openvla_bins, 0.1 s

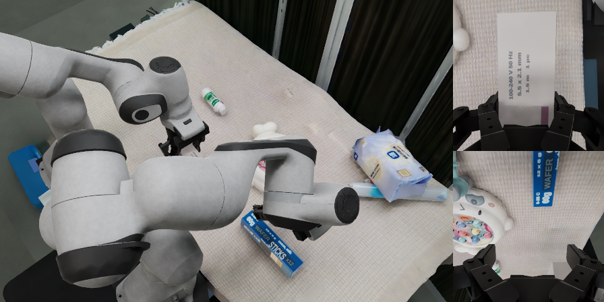R 112 124 1112, -36 6 93, -78 53 -34, 85. L -113 13 1224, 8 64 77, -81 49 -32, 55. Camera 1197, 0 -54 -84

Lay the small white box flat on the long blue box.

125 119 128 128 128 129 255 138 130 127 128 127 126 44
